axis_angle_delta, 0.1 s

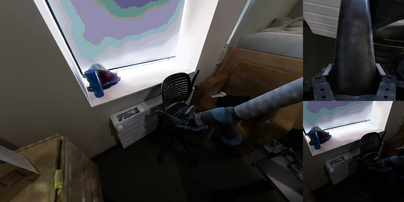R 476 594 -68, 48 37 -79, 61 -79 0, 50. Camera 119 874 488, 74 -15 -65, -18 -98 2

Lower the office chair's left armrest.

position: -0.3 0.1 -0.8; rotation: -0.23 0.79 0.56 0.3; gripper: 3.0
